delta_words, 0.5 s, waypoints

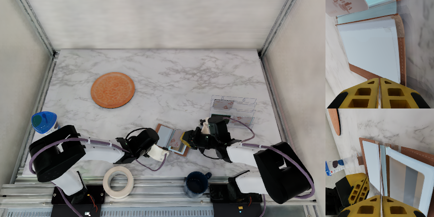R 94 903 381, -78 55 31, 48 84 -28, 0. L -27 927 389, 36 74 57, -42 68 -60, 0. Camera 944, 1 86 51, 100 -1 0

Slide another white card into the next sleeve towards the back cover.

R left 7 up 11 near 2 tipaway 5 ccw 3 tipleft 2 close 1 L left 2 down 14 near 3 tipnear 2 tipleft 2 open 1
